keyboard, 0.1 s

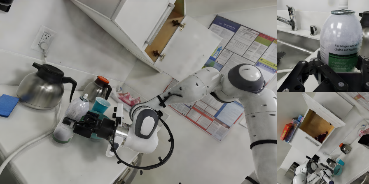R -118 276 460, -98 14 -13, -13 1 99, 66. Camera 380, 9 14 99, 84 -54 0

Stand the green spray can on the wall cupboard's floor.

> d2 r3 w5 x41
